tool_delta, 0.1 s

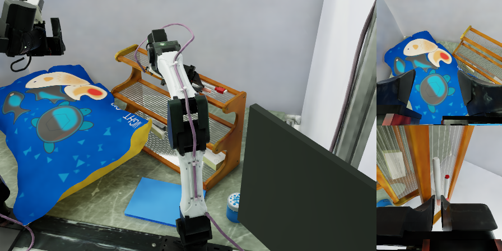R 31 726 1133, 42 71 56, 39 -70 59, 10. L -410 574 1117, 10 30 95, 99 -5 -9, 88. Camera 1030, 0 61 79, 100 0 0

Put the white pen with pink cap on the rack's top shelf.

R499510497497501502490 L500500500500500500501
